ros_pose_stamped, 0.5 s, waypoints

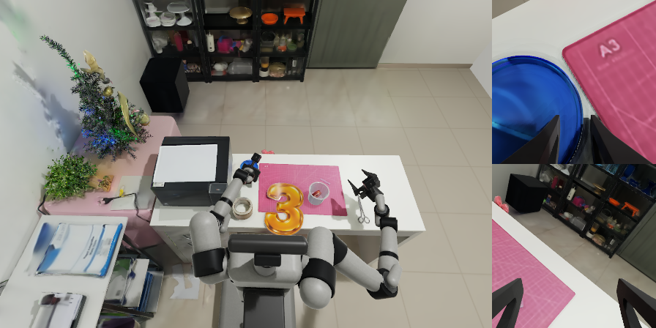R 462 -440 198, 87 47 -14, 48 -77 42, 75. L 593 33 16, 57 -32 -76, -50 -86 -1, 24. Camera -178 29 1232, 56 4 -83, 4 -100 -2
right_pose: {position: {x: 0.4623, y: -0.4398, z: 0.1979}, orientation: {x: -0.676, y: -0.337, z: -0.656, w: 0.018}}
right_gripper: {position: 0.0747}
left_pose: {position: {x: 0.5927, y: 0.0327, z: 0.0156}, orientation: {x: 0.905, y: -0.247, z: 0.335, w: 0.083}}
left_gripper: {position: 0.0239}

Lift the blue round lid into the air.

right_pose: {position: {x: 0.4622, y: -0.4396, z: 0.1977}, orientation: {x: -0.676, y: -0.337, z: -0.656, w: 0.018}}
right_gripper: {position: 0.0760}
left_pose: {position: {x: 0.5948, y: 0.0274, z: 0.0136}, orientation: {x: 0.904, y: -0.247, z: 0.337, w: 0.088}}
left_gripper: {position: 0.0217}
